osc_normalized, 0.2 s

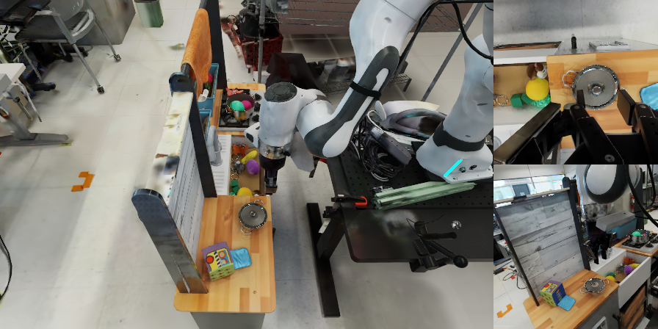R 554 117 180, -1 2 -100, 3 100 2, 42. Camera 620 634 895, 1 -64 -77, -100 -3 1

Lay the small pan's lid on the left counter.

[0.041, 0.023, -0.104, 0.002, 0.004, 0.005, 0.05]
